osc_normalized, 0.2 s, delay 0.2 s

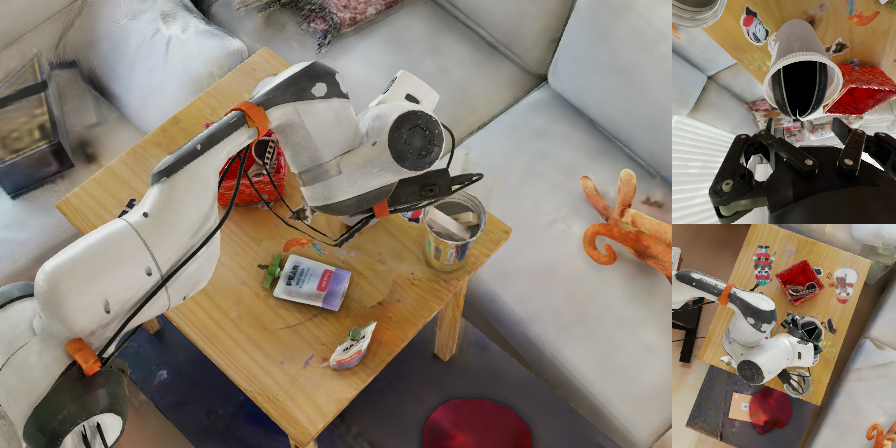R 771 -40 182, 41 47 -78, -76 65 0, 88. Camera 134 -441 1180, 42 29 -86, 57 -82 0

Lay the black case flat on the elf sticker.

[0.000, 0.000, 0.000, 0.000, 0.000, 0.000, -1.00]
